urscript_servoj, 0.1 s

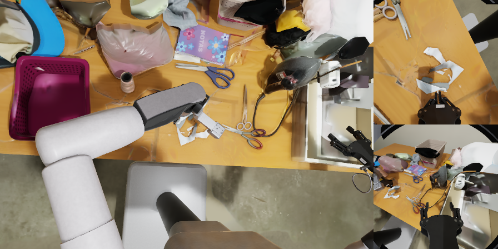R joints -25 41 57 -118 12 56 71, 361 -428 258, 74 31 -60, 38 -93 -1, 70. L joints -80 25 108 -84 -7 28 -64, 416 71 8, 0 0 -100, -86 51 0, 4. Camera 262 210 862, 14 -21 -97, 6 -97 22
servoj([-0.4375, 0.7135, 0.9984, -2.0602, 0.2139, 0.9729, 1.2347]) # right
rq_move(0) # right
servoj([-1.3938, 0.4311, 1.8806, -1.4630, -0.1181, 0.4956, -1.1178]) # left
rq_move(242) # left

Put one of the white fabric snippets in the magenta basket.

servoj([-1.4299, 0.4449, 1.9047, -1.5067, -0.1455, 0.5186, -1.0956]) # left
rq_move(255) # left
